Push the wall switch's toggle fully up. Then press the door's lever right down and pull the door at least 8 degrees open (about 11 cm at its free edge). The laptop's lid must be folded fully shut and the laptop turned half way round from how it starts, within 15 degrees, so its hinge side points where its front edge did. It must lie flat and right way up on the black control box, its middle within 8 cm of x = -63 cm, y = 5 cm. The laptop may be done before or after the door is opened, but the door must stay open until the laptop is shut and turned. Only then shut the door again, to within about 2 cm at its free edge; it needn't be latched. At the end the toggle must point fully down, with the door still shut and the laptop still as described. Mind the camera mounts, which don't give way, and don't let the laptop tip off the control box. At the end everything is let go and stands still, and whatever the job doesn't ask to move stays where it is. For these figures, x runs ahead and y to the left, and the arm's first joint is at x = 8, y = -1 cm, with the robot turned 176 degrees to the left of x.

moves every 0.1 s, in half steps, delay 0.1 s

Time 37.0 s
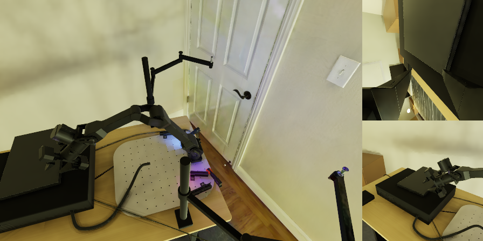C546 R372674357426558467552581527059

R506514607507526515500
R492528627508534521500
R487530633509536522500
R480530630507526519500
R476530628506516517500
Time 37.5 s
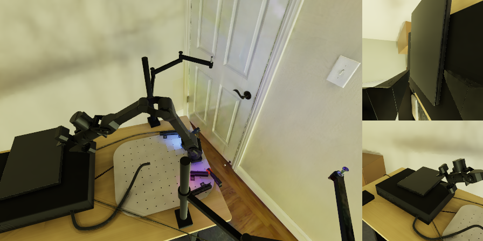C546 R370675385412545490543588520058

R467530624502504515500
R461532623501496513500
R460534610499492510500
R461538600499492510500
R465552550500488504500
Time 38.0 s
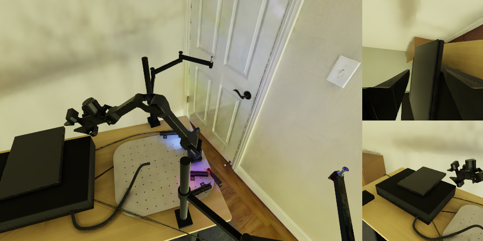C546 R361680418405532494530593521058

R472562515500486500500
R484552489499488498500
R493538485498492497500
R499524487500494496500
R501518490
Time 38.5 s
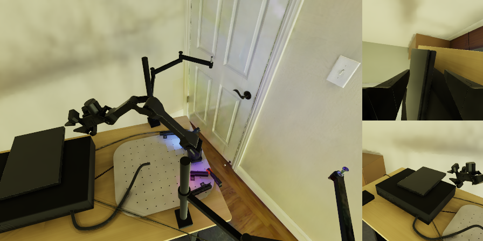C546 R356687422405529487526594523058

R502518492
R503518493
R503518493
R502518492
R501514494
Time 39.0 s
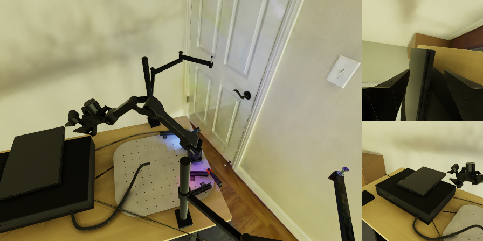C546 R356688422405530487526594523058

R501508497
R501504497
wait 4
R497500499498502501500
R493500500
R477504500493502500500
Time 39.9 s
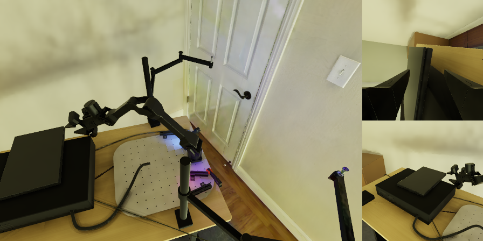C546 R355690421406530486527594523058

R461504498487504499500
R453506496485504498500
R450508496485506498500
R451508497486504500500
R455506495486504500500
